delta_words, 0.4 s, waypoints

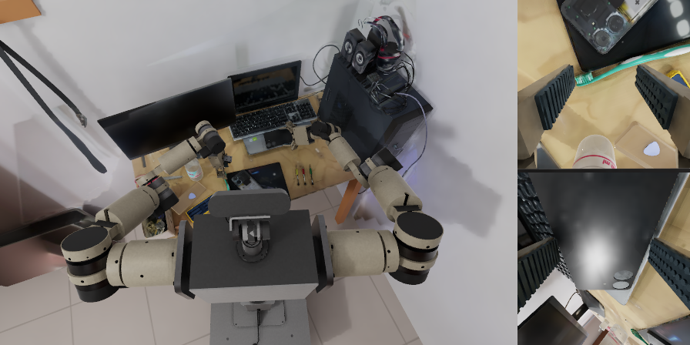R 97 1181 855, -61 66 43, 23 67 -71, 72. L -166 1153 647, 14 99 -1, -5 0 -100, 53. Camera 1236, -1 87 49, 100 2 0

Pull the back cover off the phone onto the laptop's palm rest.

R left 1 open 4 L right 0 open 1
